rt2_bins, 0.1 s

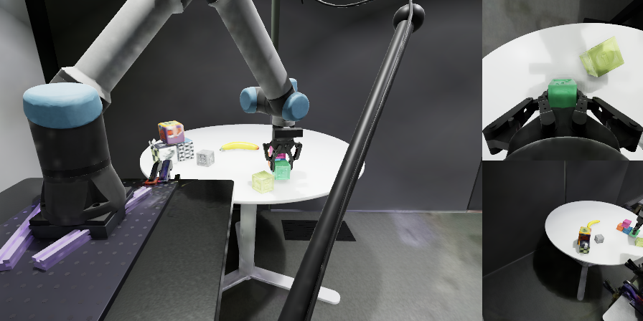R 443 -450 48, 0 0 -100, -10 99 0, 50. Camera -507 -319 436, 93 1 -36, 1 -100 0

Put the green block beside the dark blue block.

0 128 128 127 128 128 128 223
